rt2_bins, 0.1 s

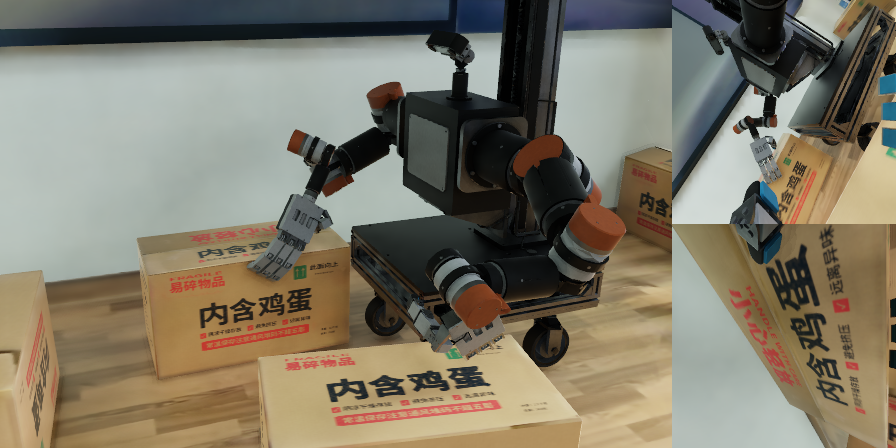R 440 -221 367, 22 -89 -39, -89 -35 30, 142, tips -102 -34 150, -167 -204 124, -139 -224 121, -109 -242 119. L 312 490 459, 3 -97 25, -88 -14 -45, 142, tips -104 36 147, -156 203 128, -126 220 127, -93 232 128. Camera 938 1619 1111, -32 -88 -34, -94 34 0

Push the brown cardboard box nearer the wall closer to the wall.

0 129 120 129 126 127 126 0 129 128 128 128 128 128 128 128 128 128 128 128 116 140 127 132 132 129 1 128 128 128 128 128 128 128 128 128 128 128 128
